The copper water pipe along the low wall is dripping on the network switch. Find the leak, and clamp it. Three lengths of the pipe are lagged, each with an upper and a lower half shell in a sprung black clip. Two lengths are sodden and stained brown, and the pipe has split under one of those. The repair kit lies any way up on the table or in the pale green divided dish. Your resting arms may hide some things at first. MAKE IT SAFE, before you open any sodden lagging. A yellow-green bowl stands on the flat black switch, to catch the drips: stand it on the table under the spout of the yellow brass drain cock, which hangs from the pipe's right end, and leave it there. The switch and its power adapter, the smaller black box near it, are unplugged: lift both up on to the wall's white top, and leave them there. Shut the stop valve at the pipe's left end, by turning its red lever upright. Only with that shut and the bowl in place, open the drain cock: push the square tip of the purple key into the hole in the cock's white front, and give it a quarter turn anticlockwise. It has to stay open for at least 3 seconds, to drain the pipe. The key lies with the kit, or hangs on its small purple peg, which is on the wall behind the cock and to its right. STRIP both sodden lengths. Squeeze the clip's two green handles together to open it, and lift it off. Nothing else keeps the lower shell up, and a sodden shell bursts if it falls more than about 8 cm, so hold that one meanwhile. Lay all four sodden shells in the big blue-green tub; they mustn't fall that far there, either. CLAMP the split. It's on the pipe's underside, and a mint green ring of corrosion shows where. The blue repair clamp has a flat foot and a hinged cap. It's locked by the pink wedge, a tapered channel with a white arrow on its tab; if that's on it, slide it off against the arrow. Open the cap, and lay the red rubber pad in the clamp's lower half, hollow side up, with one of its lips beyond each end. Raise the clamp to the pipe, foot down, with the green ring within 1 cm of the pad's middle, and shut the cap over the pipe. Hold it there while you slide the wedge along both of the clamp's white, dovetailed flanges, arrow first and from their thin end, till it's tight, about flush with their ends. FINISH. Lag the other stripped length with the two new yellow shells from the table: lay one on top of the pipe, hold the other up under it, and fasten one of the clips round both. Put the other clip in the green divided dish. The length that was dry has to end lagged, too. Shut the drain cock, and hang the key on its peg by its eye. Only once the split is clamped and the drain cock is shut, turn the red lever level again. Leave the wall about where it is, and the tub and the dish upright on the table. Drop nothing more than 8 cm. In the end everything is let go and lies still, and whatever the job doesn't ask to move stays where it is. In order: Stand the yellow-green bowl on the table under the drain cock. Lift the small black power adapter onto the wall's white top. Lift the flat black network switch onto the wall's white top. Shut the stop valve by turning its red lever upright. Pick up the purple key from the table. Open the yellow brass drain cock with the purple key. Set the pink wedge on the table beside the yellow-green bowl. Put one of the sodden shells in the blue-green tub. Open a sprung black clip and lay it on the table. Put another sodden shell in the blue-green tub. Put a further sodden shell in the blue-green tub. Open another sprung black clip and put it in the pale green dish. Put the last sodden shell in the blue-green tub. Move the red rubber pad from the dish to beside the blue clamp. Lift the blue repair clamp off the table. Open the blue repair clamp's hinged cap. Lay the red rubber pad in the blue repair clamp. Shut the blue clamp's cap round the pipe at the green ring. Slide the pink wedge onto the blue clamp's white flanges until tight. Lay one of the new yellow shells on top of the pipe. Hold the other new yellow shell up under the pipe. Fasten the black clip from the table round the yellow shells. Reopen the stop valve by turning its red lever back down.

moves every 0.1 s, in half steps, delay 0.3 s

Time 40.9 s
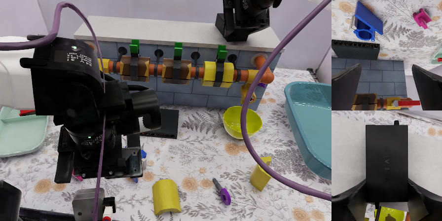C544 R551566403489564576599497516059 L474596322494597525401498487086

hold
R500502500500500500522 L504502500501486490500
R500502500500500500522 L510504499500472480500
R498502500500500500521 L510508499500446466500
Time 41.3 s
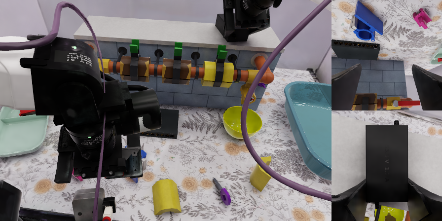C544 R551566403489564576599497516059 L474596322494597525401498487086

R498504502 L508512499501426456500
R498510504 L508512497502410445475
R498512504 L508508497501402441475
R498512504 L512506501499398438482
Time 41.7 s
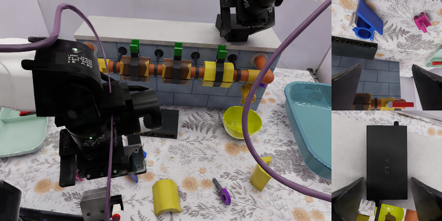C544 R551565402489564576599497516080 L473597322496597526403503474086

R498510504 L512506503499396436500
R498494500500500500500 L515508504496396434500
R500478498 L517508504496396432500
R499462488502500500500 L519506506494398428500
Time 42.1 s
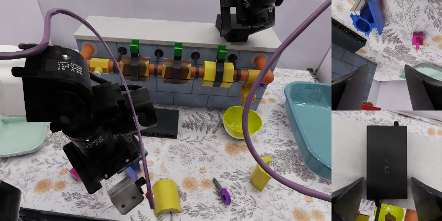C544 R551564402489563576599497516080 L472599323505596529426523437061

R498444480 L521504508494400426500
R487454459498506504500 L523504511491402424500
R481464440493510507500 L528502515491402423500
R464462418494516517500 L530502519491404421500
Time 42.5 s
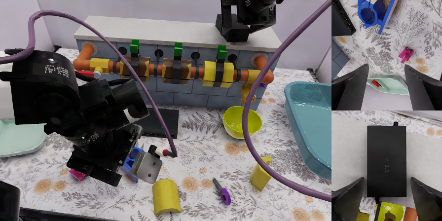C544 R551563402489564576599497516080 L471601323515593533472536411061

R449454403495522525500 L533500522491406419500
R433450393500530536460 L535496526490408417500
R419448391503536546460 L536492532490410415500
R410472386502542552460 L538492536490412413500
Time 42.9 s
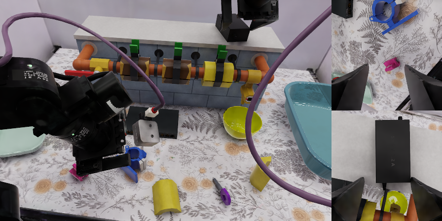C544 R548558395489564576599501513080 L470604325524589540526534409061

R407488388503548558460 L539490538490416411500
R404524398503552562463 L541488542491418408500
R405548410504556566480 L542482548491420406500
R412578434506556566500 L542478553493422402500
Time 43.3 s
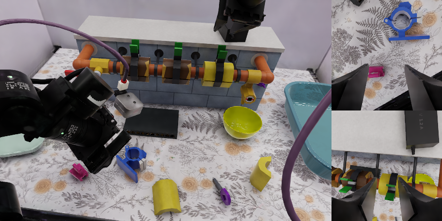C544 R534552376485562577598520503028 L469607328531582548571514431061

R416594455508558566500 L543474557495424400500
R423616477507556560500 L541472560496428398500
R424630489508554555500 L542466564496432396500
R429632496508550553500 L542464568498434394500
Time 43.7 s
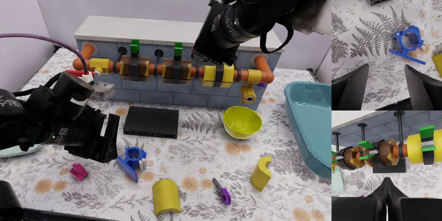C544 R520562359484561577590541487000 L469610332535575556591486462061

R432638500508548551500 L540462572500436393500
R436640501507546547500 L540458572502440393500
R438636503507546547500 L537450576504442391500
R447624510509542543500 L533444577508446396500
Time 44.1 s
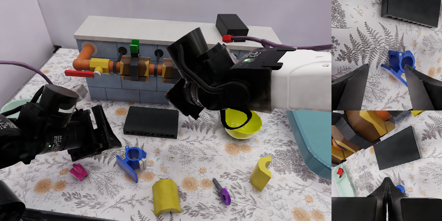C544 R509585351487560579575558469000 L469614338537566566587450500061

R455616515509538539500 L529434577515448400500
R474572533510530533500 L528424569520460415500
R483534548511522527500 L525418562524468427500
R493500543512514519500 L518420548524478447500
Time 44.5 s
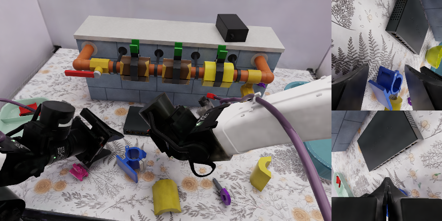C544 R499614348490560580556569455000 L471620345538556574552422533061

R500492532509510511500 L514422537524486463500
R504498520506508503500 L511428529523492473500
R505508509502506500500 L506442521520494482500
R507512505502506498500 L506450517518496486500
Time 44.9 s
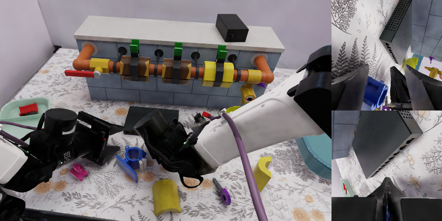C544 R495620352489556582543577453000 L473619350539547579526412540061

R509514505500506496500 L506454515517498488500
R509512505500506496500 L506460513515498490500
R509508505500504496500 L505470509513500492500
R506502503 L503482506507500495500
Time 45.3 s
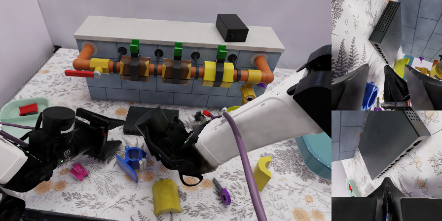C544 R495619353488555583541579454000 L474615352539542582520409538061

R504500504 L502494502
L500504498
L500508498
L500510498
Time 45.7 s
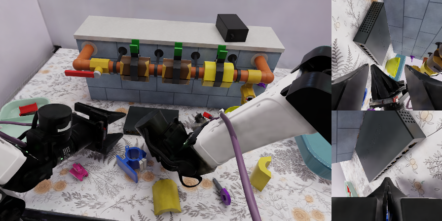C544 R496621353490555583541578453000 L475610354540535585515406531061

L500510498
L500508498
R496498500 L500506498
R496496500 L500504498
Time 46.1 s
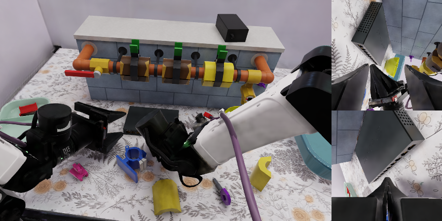C544 R496621353491555583541578453000 L475610354540534585515406531061

R496496500
R496496500 L500504498
R496496500 L500504498
hold
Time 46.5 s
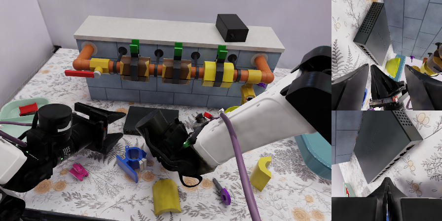C544 R496621353491555583542578453000 L474610354540535585515406532061

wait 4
R498508516
R498516532
R500518550504506500500
R503514560508510501500
R500500566514516502500
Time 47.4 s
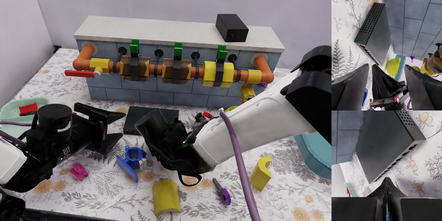C544 R496621354491555583541578453000 L474610354540535585515406532061

R503486574521522504500
R505478576525526505500 L514494518504502498500
R508476574525528505500 L526486537507502495500
R508478553519522506500 L532488549509502495500
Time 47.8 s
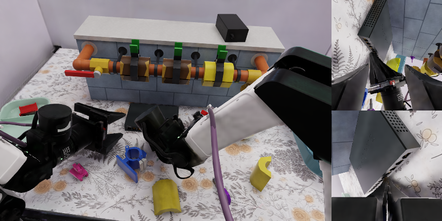C544 R496626362497554584540578451000 L474611354540535585515406532061

R506478536515514506500 L535468560517502490500
R500500500500500500500 L500500500500500500500
R500500500 L500500500
L497498492
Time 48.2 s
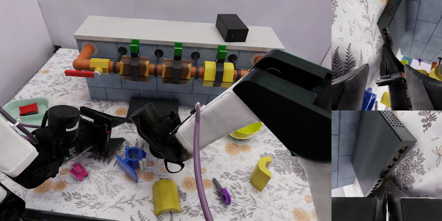C544 R497626368505549587537580453000 L476617356539542582518409537061

L505494506
L507494507
L507492507
L507490509
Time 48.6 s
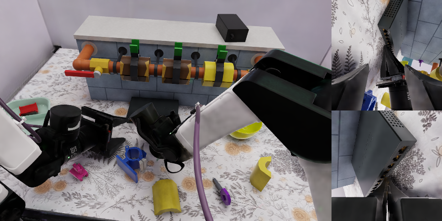C544 R497626368505549587537580453000 L475618356539543581519410538061

L509488509
L509488509
L507490507
R510488517511510507500 L503492506
R520474532521520512500 L502496502
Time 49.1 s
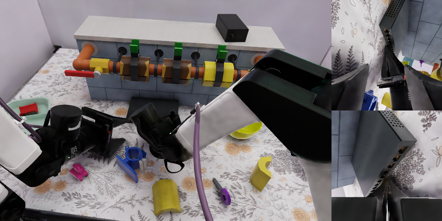C544 R497626368505549587537580453000 L476618356539543581519410539061

R521452546528526519500 L502496502
R523430558535530524500
R519412564538530530500
R516394569542530535500
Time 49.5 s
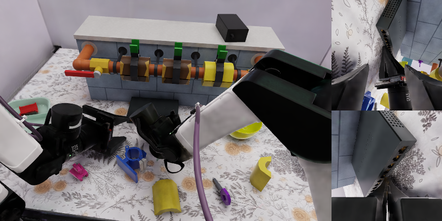C544 R497626368505549587537580453000 L476617357539542582518409538061

R514382569543532537500
R514370571545532539500
R514364571545532537500
R514358569545532537500
R516352569545532537500
R516346569545532537500
R516342569545532537500
R516336569545532537500
R516332569545530537500
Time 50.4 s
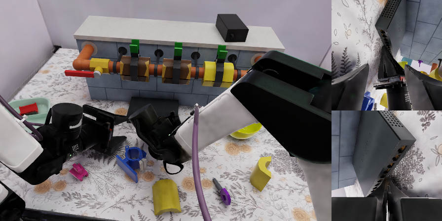C544 R497626368506548588536581453000 L476617357539542582518409538061

R516330569545530537500
R514330569545530537500 L511492523506500495500
R514332569545530537500 L522484548509500493500
R514332569545530537500 L529484563511500493500
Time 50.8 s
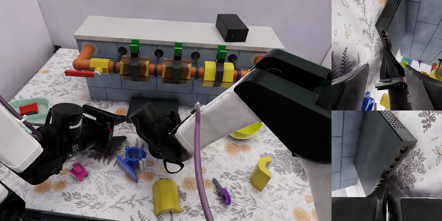C544 R497625368506548588536581453000 L476617357539542582519409538061

R514332569545530537500 L530484567511502493500
R514330569545530537500 L527484563511502493500
R514332569545530537500 L523490560509502495500
R512332569545530539500 L521494560507500495500
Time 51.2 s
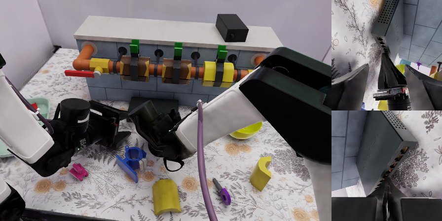C544 R497623368507548587536580453000 L480617363540541582518409537061

R512334569545530539500 L521496560508500497500
R512336569545528539500 L519502558
R512334569547528539500 L517506562
R509356557540524534500 L513494577510494499500
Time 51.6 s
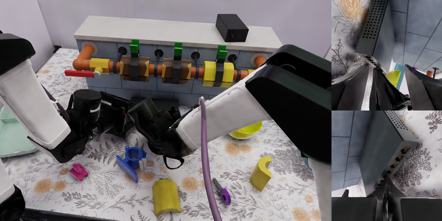C544 R497621368507548587536580453000 L484616372541537583516407534061

R506390536529516525500 L512478585516492496500
R500500500500500500500 L500500500500500500500
R500500500500500500500 L500500500
L487498493
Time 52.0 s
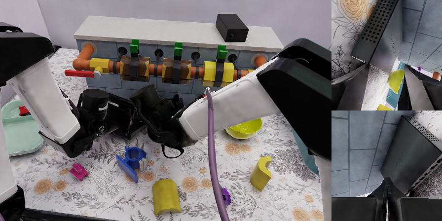C544 R499609376511539592524588460000 L488621373544542579518409538061

R498496500 L487500493
R494494497 L487500493
R494494497 L489500493
R494494497 L489500493
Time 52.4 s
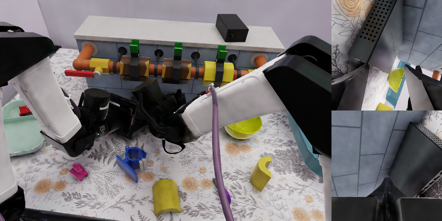C544 R500607377512537592523589461000 L489621373546542579518409538061

R494494497 L489500493
R495504470498496498500 L477496472500500504500
R496514444495494494500 L466494454503502506500
R487554419484486486500 L456488451507498505500
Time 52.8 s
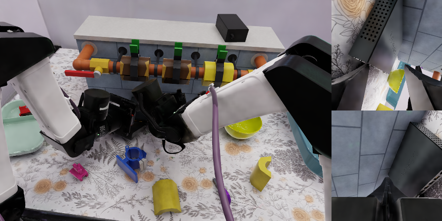C544 R500607377512537592523589461000 L489621373545542579518409538061

R480592398473476479500 L453484461511494505500
R485580441480482484500 L451486475512486503500
R495562491489490493500 L448486488516482498500
R505544511494496497500 L466482502516486496500
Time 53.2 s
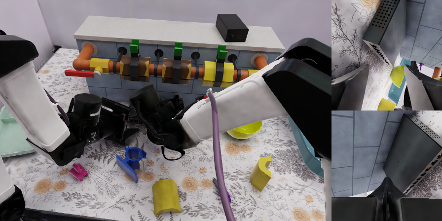C544 R497610371509540591527587459000 L484620366544543579519410538061

R507534511 L487476514513492494500
R500516504 L498480518509496495500
R494506499 L500490514506498497500
R494506499 L499492512
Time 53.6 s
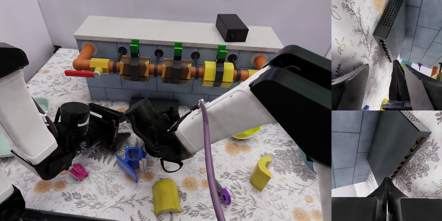C544 R496618367507545589532584456000 L478619362539539583517408535061

R496508498 L499494512
R500508498 L499494510
R502510498 L499496510
R504510498 L499498510
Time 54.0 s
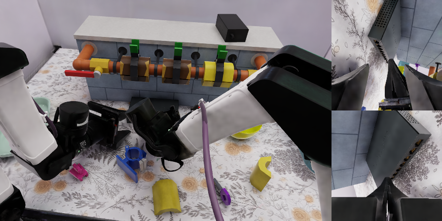C544 R495618368506545589532584456000 L478617363539537584517407533061

R504508498 L499500508
R506506497 L499498506
R506504497
R506504497
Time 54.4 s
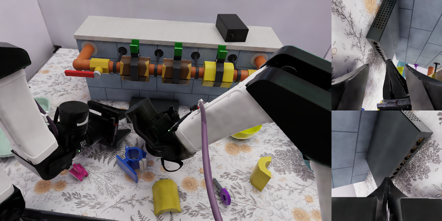C544 R495619368505545589533584456000 L478617364538536585516407532061

R504504498
R504504498
R504504498
R504504498
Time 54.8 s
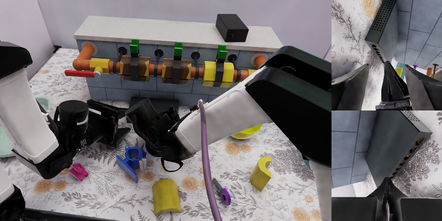C544 R495619367505545589533584456000 L478617365538535586515406532061

R504502498
hold
hold
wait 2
R505512506
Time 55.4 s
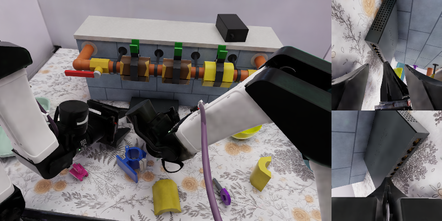C544 R495619367505545589533583456000 L478617365538535586515406532061

R509526509500504498500
R512522519504506500500
R517516526506510501500
R508502521506508503500
R502492516506504503500
R502488514506504503500 L508502501498502500500
R502488514506504503500 L515502504498506500500
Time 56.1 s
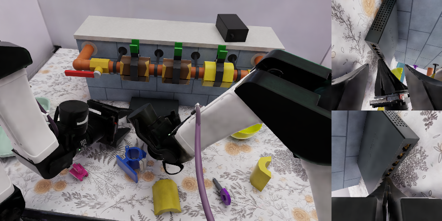C544 R497624368507546588534582454000 L478617365538535586515406532061

R502488514506504503500 L514504502
R502488514506504503500 L510506499
R502490514506504503500 L503512494
R502490514506504503500 L501514494
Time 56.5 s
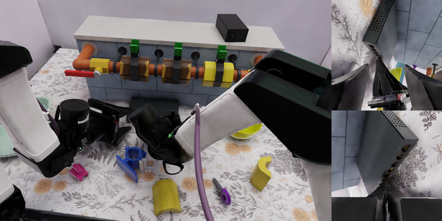C544 R497624368507546588534582454000 L479616366539534585515406531061

R502490514507504505500 L501512494
R501488512507504505500 L502512496
R501488512507504505500 L500512496
R501488512504504504500 L500510496
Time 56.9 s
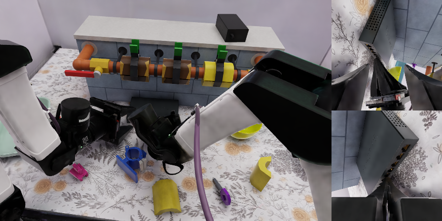C544 R497624368507546589534582455000 L480615366540534585515406531061

R501488512504504504500 L502508496
R501488512504504504500 L502502498
R501488512504504504500
R501488512504504504500
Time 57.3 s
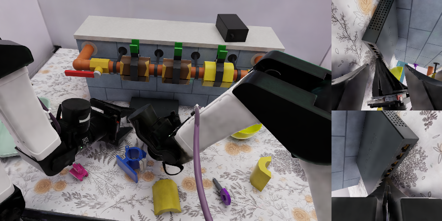C544 R497624368506546589534583455000 L479617365540536584516407532061

R501488512504504504500
R501488512504504504500
R501488512504504504500
R510482521509508505500
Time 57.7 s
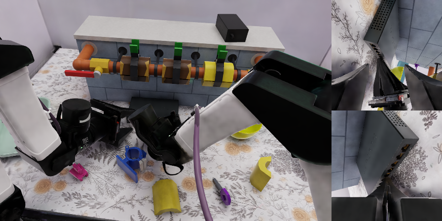C544 R497624368506546589534583455000 L479617365540536584516407533061

R520474530511512507500
R523452544520518514500
R525428558526524519500
R521410562531524525500
R518392566536526530500
R516380569538526532500
R516368569540528534500
R518360568538528534500
R518354568538528534500
R518350568538528534500
R518344568538528534500
R518338566538528534500
R518332566538528534500
R518330566538528534500
R518328566538526534500
R518332566538526534500 L506498519
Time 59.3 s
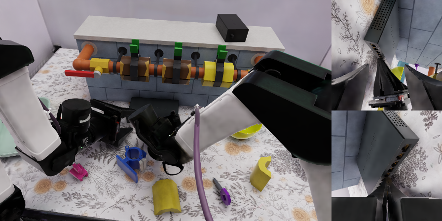C544 R497624368506546589534583455000 L479617365540536584516407533061

R516334567538526534500 L512500537500498498500
R516338567538526534500 L520502554
R516342567536526532500 L521512558
R516346567536526532500 L518526554492498503500
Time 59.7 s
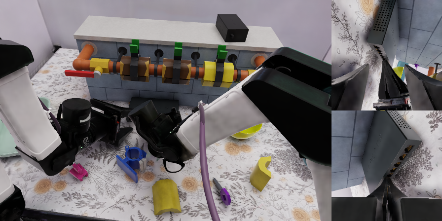C544 R497620368507545589534583456000 L480616366540536584516407532061

R516348565534526532500 L516528553492498503500
R511374543525518525500 L519512560
R490428499512502513500 L516498573504492500500
R476458483503494506500 L506488570508486499500
